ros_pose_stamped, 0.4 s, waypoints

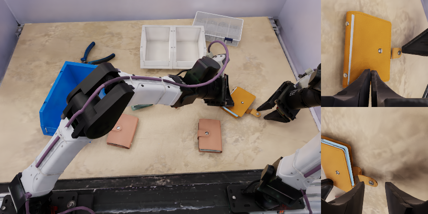R 266 -377 29, 41 28 -87, -58 -66 -48, 30. L 302 -265 39, 29 -81 -51, -49 -58 64, 0. Camera -119 -15 702, 53 -2 -85, -4 -100 0
right_pose: {position: {x: 0.2657, y: -0.3773, z: 0.0293}, orientation: {x: -0.899, y: 0.354, z: -0.143, w: 0.212}}
right_gripper: {position: 0.0296}
left_pose: {position: {x: 0.3022, y: -0.2654, z: 0.0388}, orientation: {x: 0.854, y: -0.165, z: 0.249, w: 0.425}}
left_gripper: {position: 0.0000}

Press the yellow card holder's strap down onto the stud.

right_pose: {position: {x: 0.2663, y: -0.3633, z: 0.0253}, orientation: {x: -0.898, y: 0.352, z: -0.137, w: 0.225}}
right_gripper: {position: 0.0304}
left_pose: {position: {x: 0.3021, y: -0.2654, z: 0.0388}, orientation: {x: 0.857, y: -0.167, z: 0.248, w: 0.419}}
